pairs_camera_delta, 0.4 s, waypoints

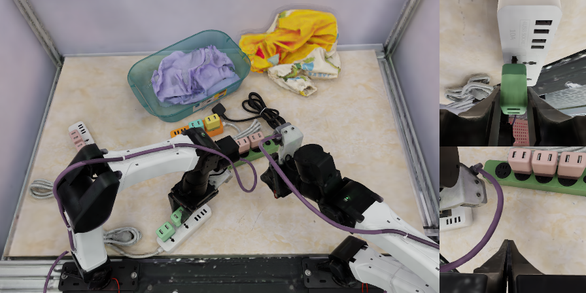R 109 71 872, -57 -26 78, 81 -37 46, 0. L -97 172 919, -14 62 77, 71 61 -37, 26. Camera 951, -5 -50 -87

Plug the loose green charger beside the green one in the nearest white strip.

R: position x=+0 y=+0 z=+0 rotation rx=+0.0 ry=+0.0 rz=+0.1 | L: position x=+2 y=+4 z=+10 rotation rx=+0.3 ry=+0.2 rz=-0.1 grip=-26
